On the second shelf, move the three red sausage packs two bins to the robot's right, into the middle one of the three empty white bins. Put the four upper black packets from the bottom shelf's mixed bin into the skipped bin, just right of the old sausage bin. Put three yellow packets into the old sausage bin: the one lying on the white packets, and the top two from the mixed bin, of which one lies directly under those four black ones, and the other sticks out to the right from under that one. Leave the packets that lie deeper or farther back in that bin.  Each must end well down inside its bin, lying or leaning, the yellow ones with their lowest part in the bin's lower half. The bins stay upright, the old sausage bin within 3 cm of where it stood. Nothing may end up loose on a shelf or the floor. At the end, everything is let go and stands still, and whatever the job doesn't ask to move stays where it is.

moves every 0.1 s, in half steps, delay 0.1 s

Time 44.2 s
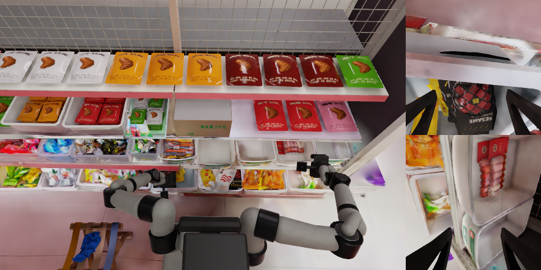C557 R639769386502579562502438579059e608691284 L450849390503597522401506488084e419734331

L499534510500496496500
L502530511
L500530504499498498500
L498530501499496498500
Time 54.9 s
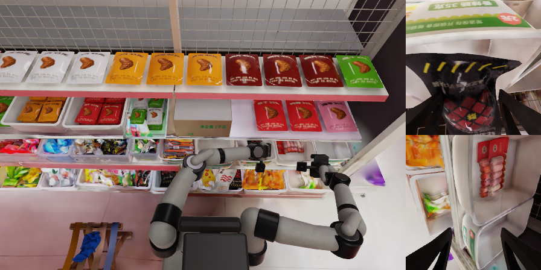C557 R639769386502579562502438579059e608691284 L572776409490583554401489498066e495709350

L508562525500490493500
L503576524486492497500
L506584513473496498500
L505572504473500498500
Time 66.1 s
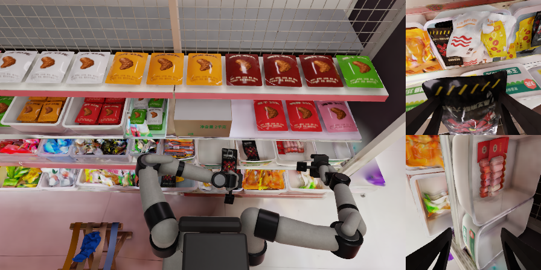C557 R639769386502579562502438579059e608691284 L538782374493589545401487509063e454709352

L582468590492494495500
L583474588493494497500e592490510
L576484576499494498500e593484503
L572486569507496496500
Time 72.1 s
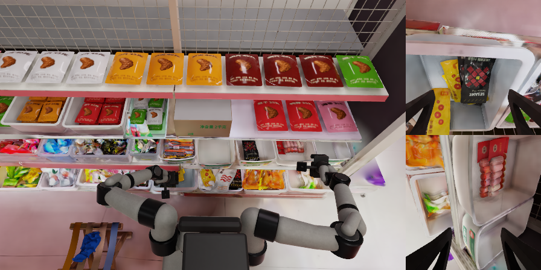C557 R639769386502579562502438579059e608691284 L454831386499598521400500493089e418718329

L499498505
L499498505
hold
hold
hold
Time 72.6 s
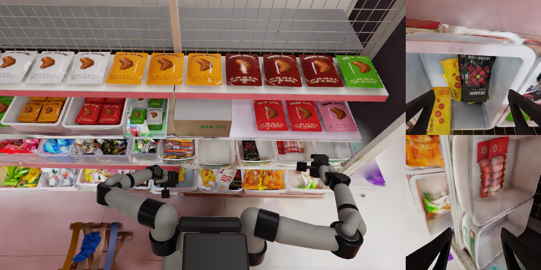C557 R639769386502579562502438579059e608691284 L454831386499598521400500494089e418719329

L498520508501502502500
L494540518502504503500
L495558522505506504500
L502562522505508504500
L502556522504506502500
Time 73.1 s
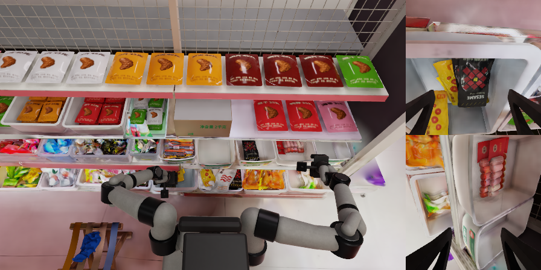C557 R639769386502579562502438579059e608691284 L452839390497597524400497497089e420724332

L501548525504504500500
L500542528506500499500
L500540523506500499500
L503540517
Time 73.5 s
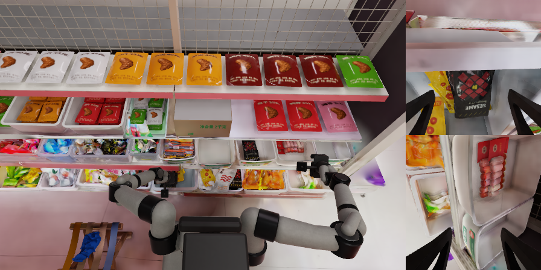C557 R639769386502579562502438579059e608691284 L451848395497596527400497499089e423732335

L502540511
L504540507
L505540504
L505538504
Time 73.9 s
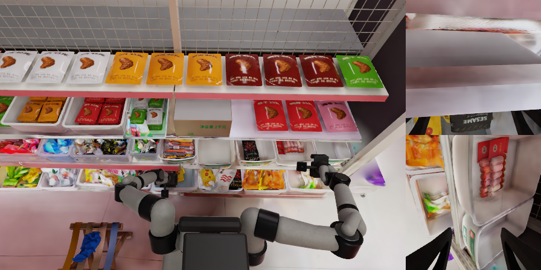C557 R639769386502579562502438579059e608691284 L450856397497596528400497499089e427739337

L505534504
L505528501
L503524501
L505514501
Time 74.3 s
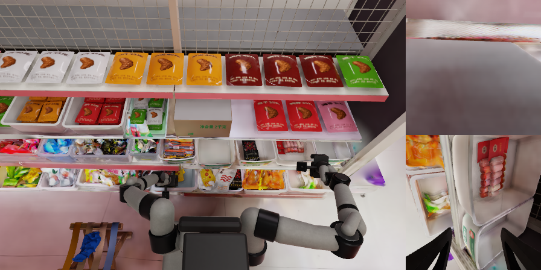C557 R639769386502579562502438579059e608691284 L451862397497596528400497499089e429744338

L507506500
L511502498500498496500
L513500499500498493500
L512500500501498495500
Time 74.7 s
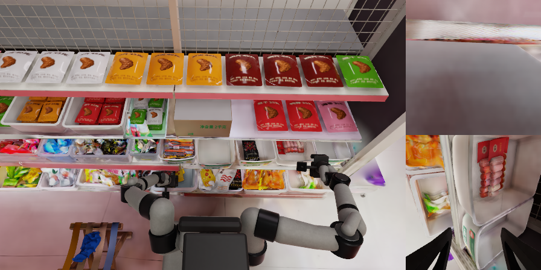C557 R639769386502579562502438579059e608691284 L451863398498596528400498499089e430745338

L506500499
L506500499501498497495
L506502499499498498495
L507500500499498498490
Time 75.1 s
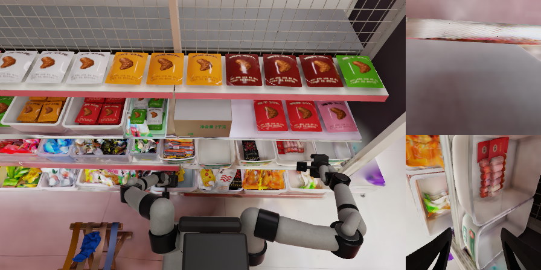C557 R639769386502579562502438579059e608691284 L451863398498596528400499499085e430745338

L507500500499498498490
L507500500499500498490
L504500500500500500490
L500500500500500500490
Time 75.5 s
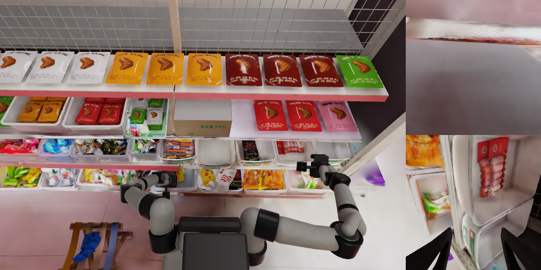C557 R639769386502579562502438579059e608691284 L451863398499596528400500498070e430745338

L497500499500500500490
L497500499500500500490
L497500499500500500490
L497500499500500500490
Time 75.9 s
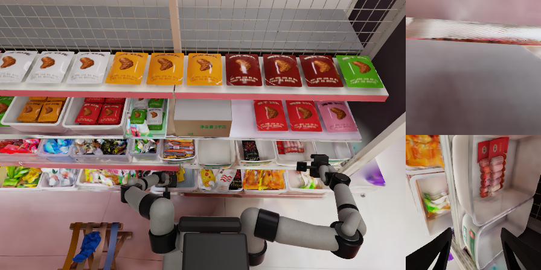C557 R639769386502579562502438579059e608691284 L452863398500596528400500498062e430745338

L498500501500500500495
L498500501500500500495
L500482507508500502495
L500464516518500503505
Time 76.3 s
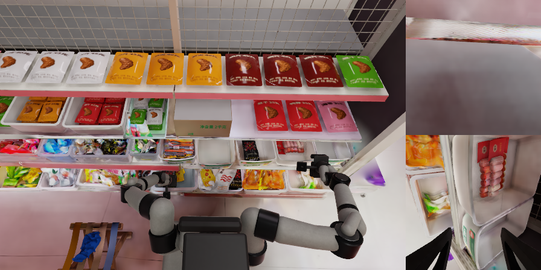C557 R639769386502579562502438579059e608691284 L452863398500596529400500498062e429744338

L497438511526502505500
L488416512535500507500
L486410499527500510500
L487412489516502511500
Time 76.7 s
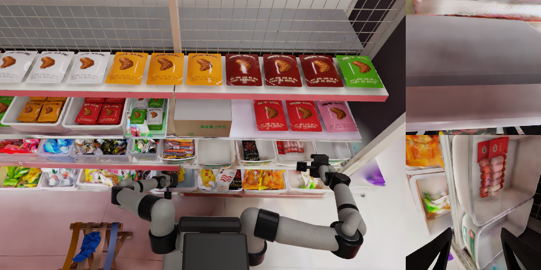C557 R639769386502579562502438579059e608691284 L454851398498589545400499499062e423737333

L496426486503502510500
L499440487493502509500
L506462468480500510500
L513474452475498508500
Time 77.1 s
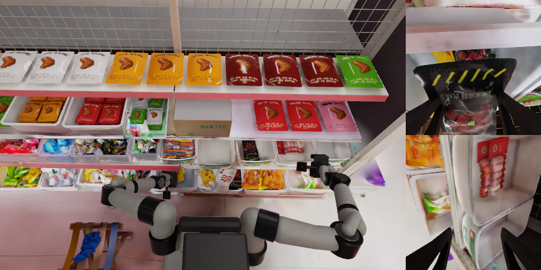C557 R639769386502579562502438579059e608691284 L455838394494589544400493500062e419726330

L532490429472500508500
L543500416470502509500
L562500402475504508500
L580494400481506507500
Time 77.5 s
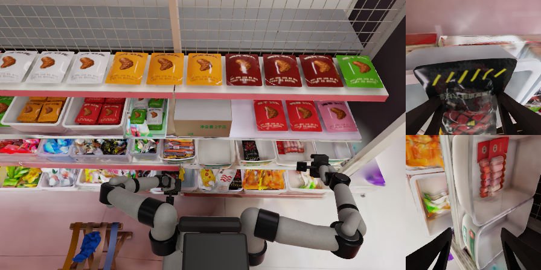C557 R639769386502579562502438579059e608691284 L461837378488596525401487502062e419722330

L589478411489506502500
L584466431497506499500
L586444448504506500500
L592428459510506501500
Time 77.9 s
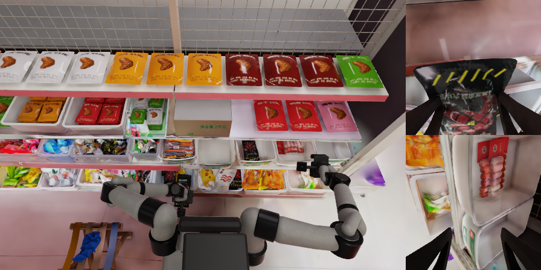C557 R639769386502579562502438579059e608691284 L478832360487597519401486507062e420722331

L600412472513508499500
L598406481516508500500
L596402489518506499500
L598402492517508497500
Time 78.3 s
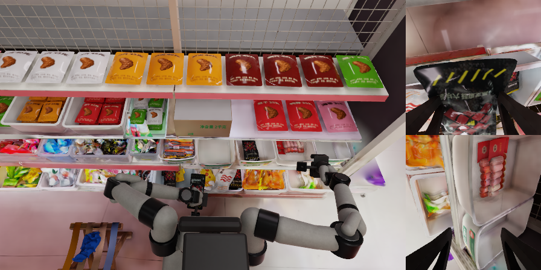C557 R639769386502579562502438579059e608691284 L497814354488595529402485509062e424720335

L596406508514506496500
L595410522514506496500e567464549
L593424538511504496500e576456548
L594430555510504497500
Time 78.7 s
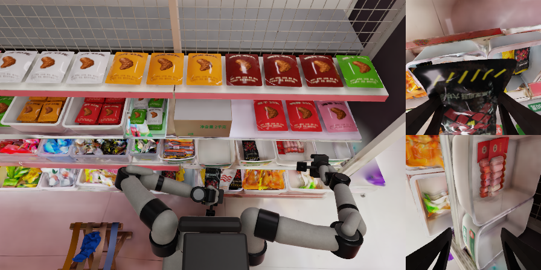C557 R639769386502579562502438579059e608691284 L517797355492593537402487512062e434717343

L593440581505498497500
L594450583499498498500e580478536
L597456587495496496500e589472531
L598456588495498496500
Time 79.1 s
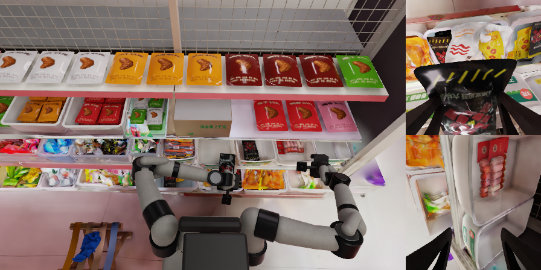C557 R639769386502579562502438579059e608691284 L535785371493592537401489509062e450713351

L598458593495496496500
L591466590495494499500
L582476581500494500500e599484506
L575482574506494499500e598478497
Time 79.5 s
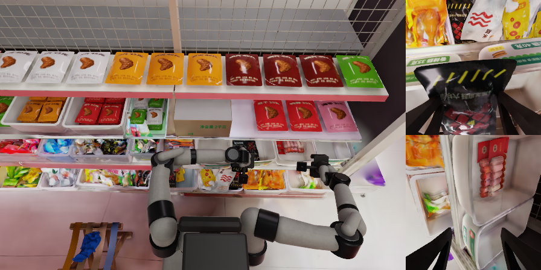C557 R639769386502579562502438579059e608691284 L553777392494594535400492504062e467712355

L562486563516496500500
L550490556522498501500
L535504547523498503500
L526516536521498504500
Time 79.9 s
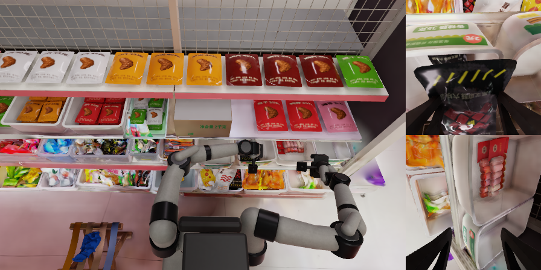C557 R639769386502579562502438579059e608691284 L563776405492590544400491499062e482711354

L520536530516498504500e545512489
L524548528513498502500e549520489
L532558523498500501500
L539566514484500500500
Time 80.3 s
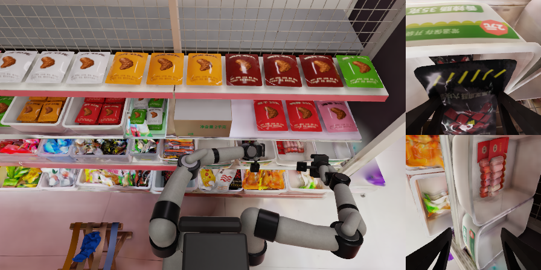C557 R639769386502579562502438579059e608691284 L567783412489585551401489496062e492714352

L536564502477500497500
L534558491477502497500
L526546489482502497500
L520540483486500497500e521532497
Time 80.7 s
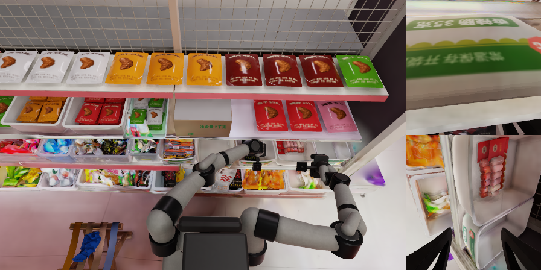C557 R639769386502579562502438579059e608691284 L571796415489591539401490496062e506720348

L515522486493502497514e495528508
L502512492498502501514
L499500498501500502509
hold
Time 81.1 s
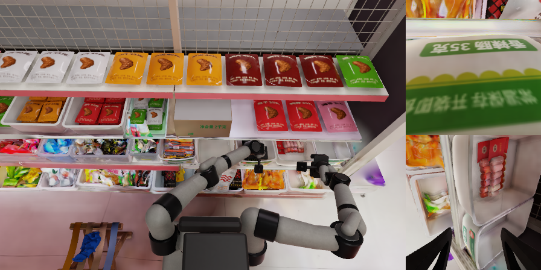C557 R639769386502579562502438579059e608691284 L574800413491593535400491497074e508724347

L497498502
L497500502
hold
hold
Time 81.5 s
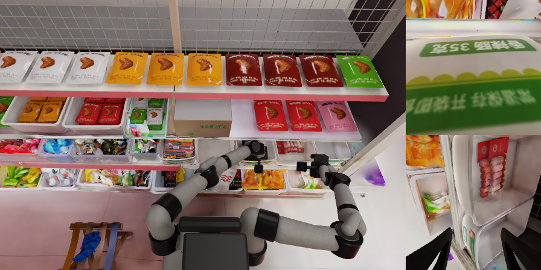C557 R639769386502579562502438579059e608691284 L574800413491593535400491497074e508723347

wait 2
L498484501504500500500
L500470500509500499500
L502454499511502498500
L499450494510504494500e434498530
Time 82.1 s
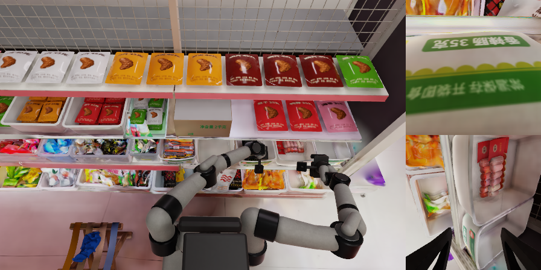C557 R639769386502579562502438579059e608691284 L574796412491592539400491497074e505721348

L486446485509506492500e412496537
L478446478505506490500
L460448473502506492500
L450452463500508493500
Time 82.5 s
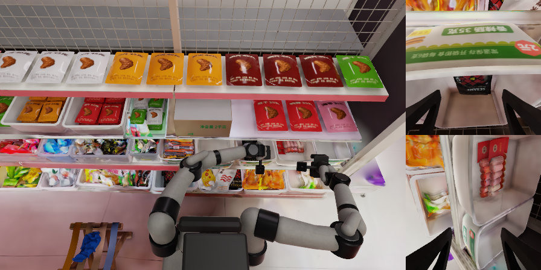C557 R639769386502579562502438579059e608691284 L574784407500590544400499502074e490719354

L423466450497506499500
L401476445495504503500
L384496444491500505500
L375512444488498507500
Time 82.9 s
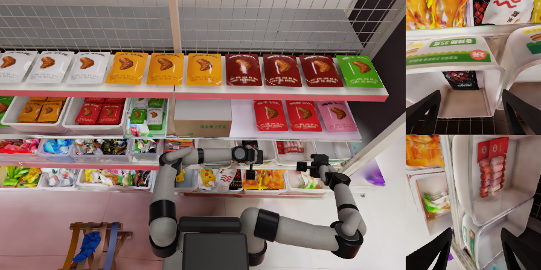C557 R639769386502579562502438579059e608691284 L560776396504591542400501508074e470713355

L375532447488496507500
L379542454490494506500e411476469
L384554462489496504500e419482467
L386556470490496503500
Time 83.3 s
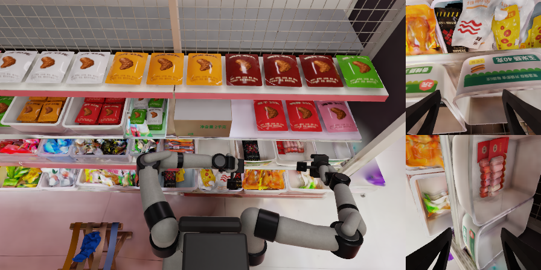C557 R639769386502579562502438579059e608691284 L536783385499593536400497506074e451709351

L384564481491496501500
L382572487491498501500
L380574495491496501500
L379574496493496500500
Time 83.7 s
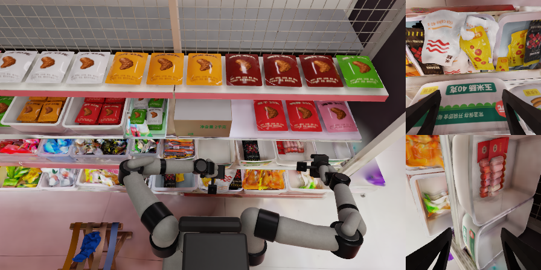C557 R639769386502579562502438579059e608691284 L514796382498595531400496504074e436708343

L380574498492496498500
L377576502492494498500
L378574506495492499500
L378574503492492498500
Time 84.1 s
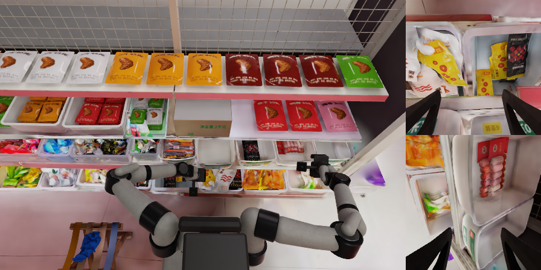C557 R639769386502579562502438579059e608691284 L490810383498596527400498501074e426710336

L384570502492494498500
L390566503495494499500
L406560498495494499500
L416554497493494497500
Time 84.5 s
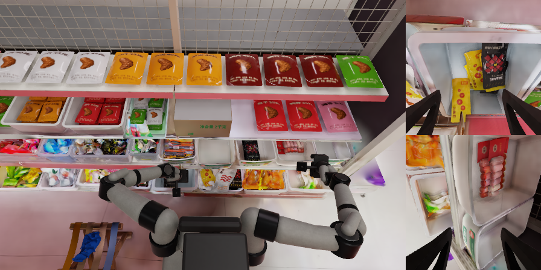C557 R639769386502579562502438579059e608691284 L468823386498597524400499497074e421713331

L432542496495496496507
L442536497496498498507
L472518500
L495506499
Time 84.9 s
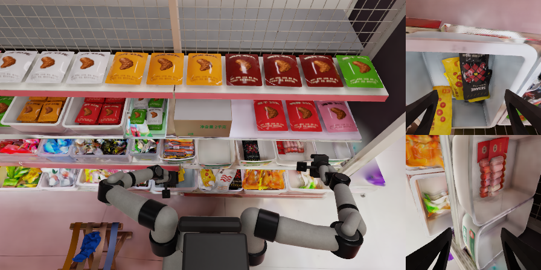C557 R639769386502579562502438579059e608691284 L454831387498598522400500494081e419716330

L505500497
L505500497
L507502496
L505502497
hold
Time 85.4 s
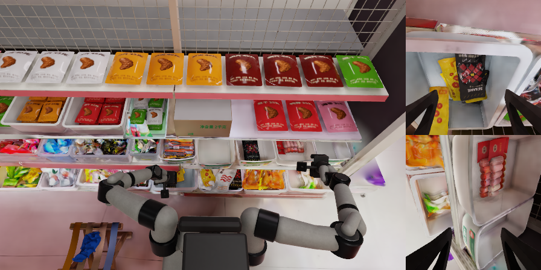C557 R639769386502579562502438579059e608691284 L453831387498598522400500493081e419716330

hold
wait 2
L499520505502500499500
L497540511506502499500
L497566518508502498500
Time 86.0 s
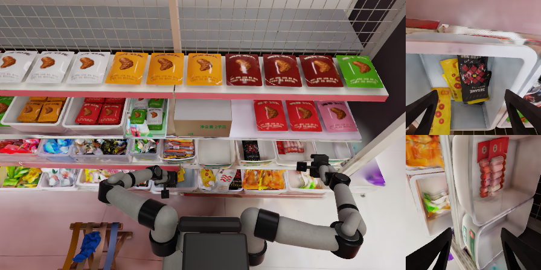C557 R639769386502579562502438579059e608691284 L454833387500597523400501495081e420718331

L496578524509502495500
L498580532508500493500
L502576531505498492500
L504572530502498492500
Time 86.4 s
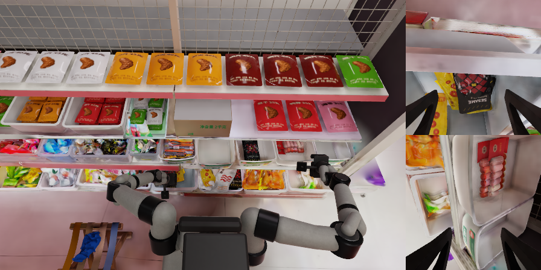C557 R639769386502579562502438579059e608691284 L452848393503596528400505496081e423730335

L505570527500498493500
L506560513497498495500
L508554502494500494500
L506542499495500496500
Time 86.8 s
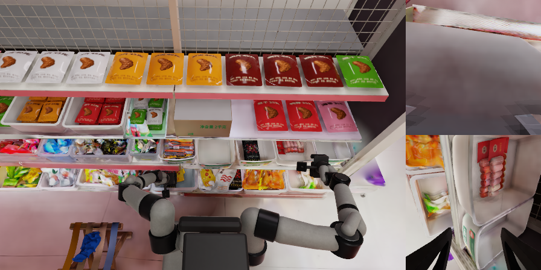C557 R639769386502579562502438579059e608691284 L452860398507596528401510494081e429741338

L505534497
L502518496
L502506499
L498500504500498500495
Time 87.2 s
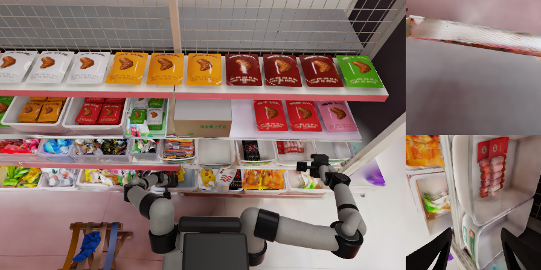C557 R639769386502579562502438579059e608691284 L453866397509596526401511494081e433747339

L498500504500498500495
L498500504500498500490
L499498503500500500490
L498498501500500500490
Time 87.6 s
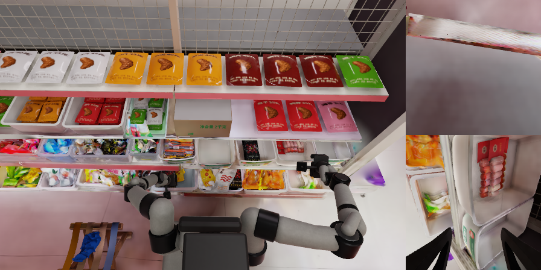C557 R639769386502579562502438579059e608691284 L453866398509596527401511493069e433747339

L502500499500500500490
L502500499500500500490
L498500501500500500490
L498500501500500500495
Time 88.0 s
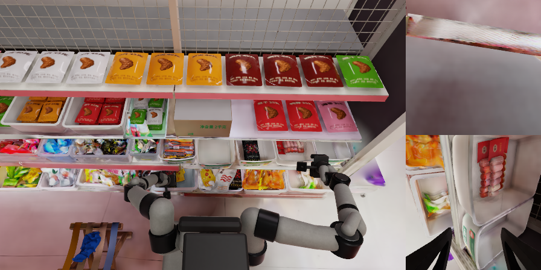C557 R639769386502579562502438579059e608691284 L453866398509596526401511493063e433747339

L502500499500500500495
L500488504507502500495
L496478509514504503505
L495464510518504506500
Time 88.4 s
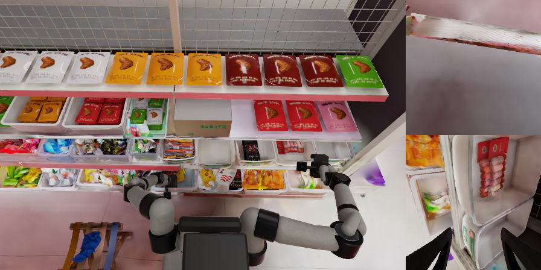C557 R639769386502579562502438579059e608691284 L454865398510595529401512495063e432746339

L485452514522502510500
L483432510527502514500
L483418506532504518500
L483412499522502517500
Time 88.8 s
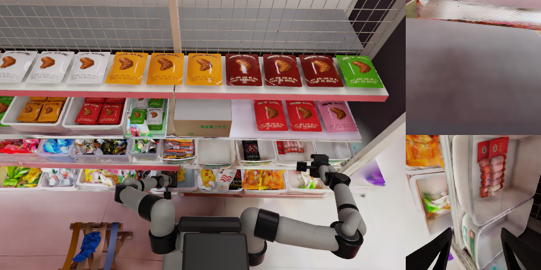C557 R639769386502579562502438579059e608691284 L455855398505590544400506499063e426738336

L483414491512500516500
L488428491499500514500
L493444488490500511500
L499462475480498510500
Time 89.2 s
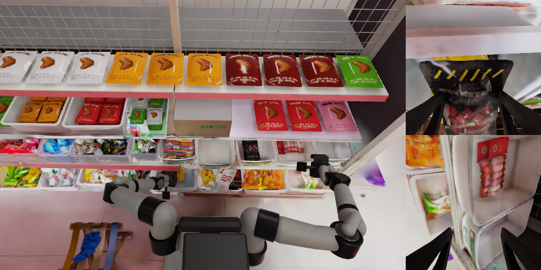C557 R639769386502579562502438579059e608691284 L454840396497588548400496501063e421726332

L505472462474498511500
L522486440467498511500
L537492426465498512500
L565496410467500508500
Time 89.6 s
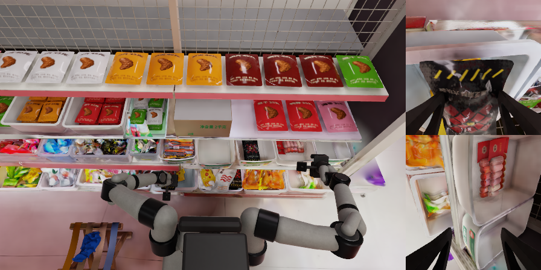C557 R639769386502579562502438579059e608691284 L456836386489595528401489501063e421720332

L583494401473502505500
L590482406481504504500
L591470415489506504500
L594448439498506504500
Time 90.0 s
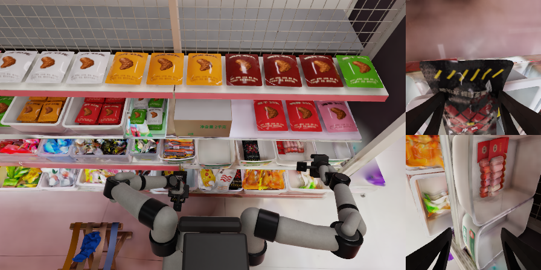C557 R639769386502579562502438579059e608691284 L472834366486598512401485505063e424719335

L596434454504508502500
L598420469511508503500
L598414473514508503500
L600408480515510502500
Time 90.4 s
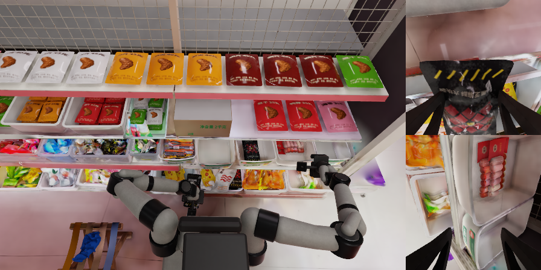C557 R639769386502579562502438579059e608691284 L492820356484597516402482510063e428717338

L599404487516510500500
L600404503518508499500
L597408509518508499500
L592420524513504499500
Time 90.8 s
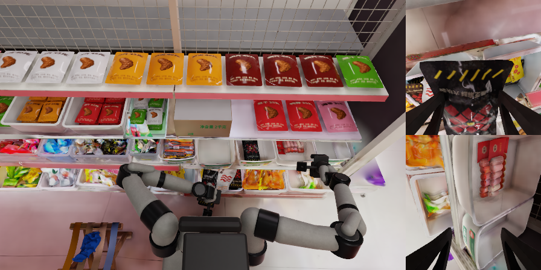C557 R639769386502579562502438579059e608691284 L512801355485595528403481514063e437713344

L590428537510502497500e574456530
L591440562507498496500e579456527
L595442585504496495500
L598448593499494494500
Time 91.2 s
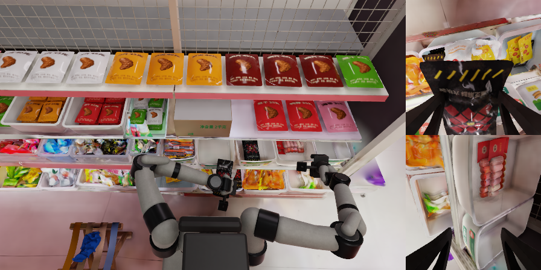C557 R639769386502579562502438579059e608691284 L531787365488593534402483513063e451707350

L591462585494494494500e580492520
L588468587494492494500e585488514
L589462593498492492500
L582466590502492492500
